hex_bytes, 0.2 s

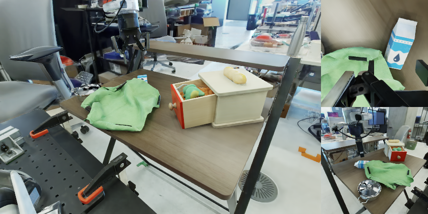R -111 206 699, 6 99 -15, 94 -1 33, 66. Camera 315, -2 52 86, 100 4 0

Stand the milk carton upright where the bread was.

8378B57DB8367E8932403
